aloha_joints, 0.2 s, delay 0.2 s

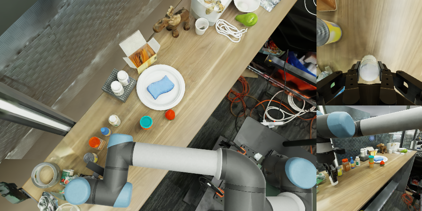R joints -148 -44 49 -95 -90 112, 606 532 65, 0 0 -100, -98 -17 0, 32. Camera 474 315 1146, 13 -17 -98, -79 -62 0
[-2.590, -0.773, 0.856, -1.654, -1.566, 1.947, 0.38]

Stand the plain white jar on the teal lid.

[-2.667, -0.860, 0.939, -1.650, -1.566, 1.935, 0.00]
